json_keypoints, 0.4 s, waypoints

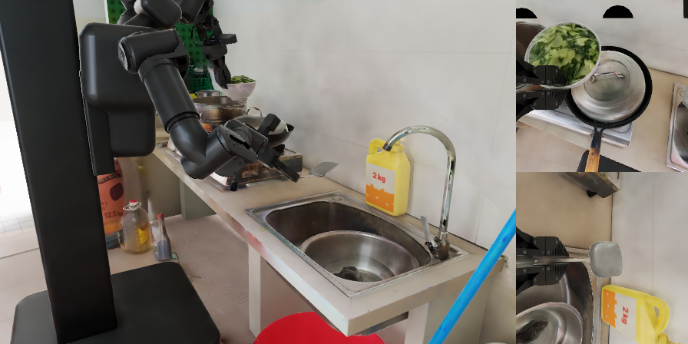R 471 -143 281, 78 6 -63, 8 -100 1, 11. L 392 286 560, 33 12 -94, -88 -32 -35, 6. Camera -194 -1249 709, 41 86 -30, 90 -43 0
{"right": {"points": [378.2, -150.0, 356.0, 469.9, -127.4, 280.4, 472.5, -158.7, 280.7]}, "left": {"points": [352.4, 271.4, 672.2, 379.9, 281.4, 555.1, 403.2, 289.8, 564.3]}}

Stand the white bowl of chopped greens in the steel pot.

{"right": {"points": [385.9, -42.4, 322.9, 479.3, -26.8, 248.5, 480.4, -46.8, 248.4]}, "left": {"points": [379.9, 408.3, 666.2, 407.5, 427.6, 550.6, 422.7, 438.5, 557.8]}}
